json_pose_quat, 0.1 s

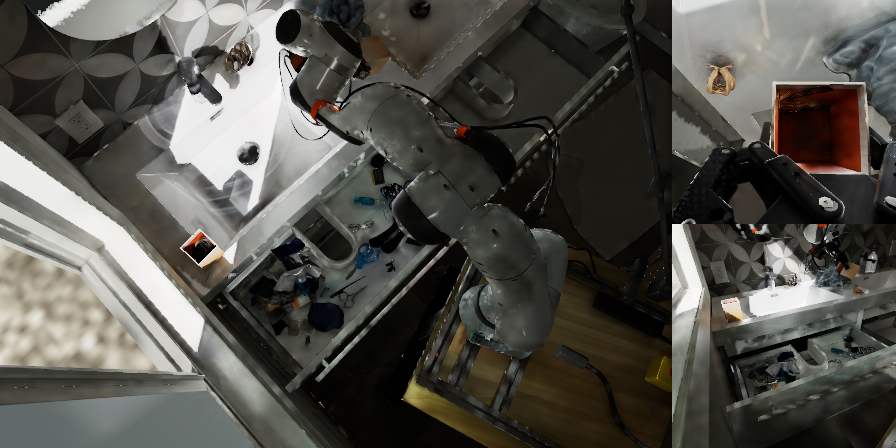R 588 -383 128, -23 -54 -81, 85 -52 10, 72. Camera 266 345 1240, 14 -26 -95, -88 -48 0
{"arm": {"position": [0.588, -0.383, 0.128], "rotation": [0.194, 0.836, 0.451, -0.244], "gripper": 0.072}}

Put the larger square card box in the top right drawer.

{"arm": {"position": [0.567, -0.384, 0.134], "rotation": [0.121, 0.856, 0.481, -0.148], "gripper": 0.032}}
